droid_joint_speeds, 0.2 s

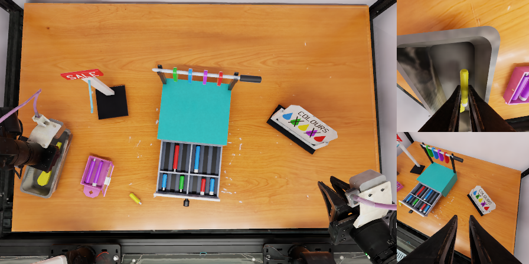R joints 1 51 66 -63 -14 -14, 235 -262 281, 65 25 -72, 35 -94 0, 18. L joints 17 105 65 -52 -1 37, 291 403 32, -3 0 -100, -32 -95 1, 10. Camera 298 -3 755, 8 -2 -100, 0 -100 2

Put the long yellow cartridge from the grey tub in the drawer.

[0.00, 0.00, 0.00, 0.00, 0.00, 0.00, 0.80, -0.19, -0.30, 0.14, -0.37, -0.03, -0.26, 0.93]
